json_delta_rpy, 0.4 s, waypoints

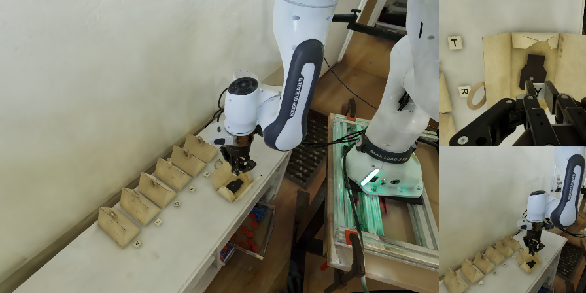R 389 82 86, 1 0 -100, -91 40 -1, 17. Camera 298 571 764, 19 -64 -75, -96 -29 0

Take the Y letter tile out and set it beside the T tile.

{"arm": {"position": {"x": 10.9, "y": -38.4, "z": 35.6}, "rotation": {"roll": 0.0, "pitch": 0.6, "yaw": -21.1}, "grip": 0.00}}
